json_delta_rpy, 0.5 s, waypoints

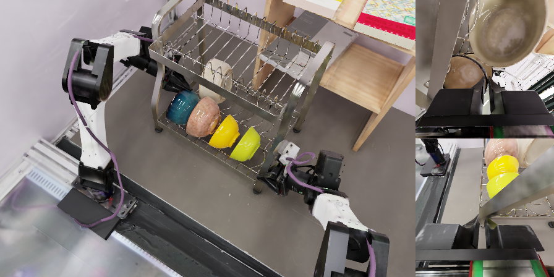R 256 -71 107, 1 96 -29, 100 -2 -4, 12. L 374 246 144, 28 -85 -44, 49 -27 83, 6. Camera -165 -161 984, 43 27 -86, 53 -85 0

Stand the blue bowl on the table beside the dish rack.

{"right": {"position": {"x": 1.8, "y": -0.6, "z": -0.8}, "rotation": {"roll": -0.8, "pitch": -0.8, "yaw": -0.9}, "grip": 0.00}, "left": {"position": {"x": -0.8, "y": 29.6, "z": 10.9}, "rotation": {"roll": -19.5, "pitch": -0.8, "yaw": 6.4}, "grip": 0.00}}
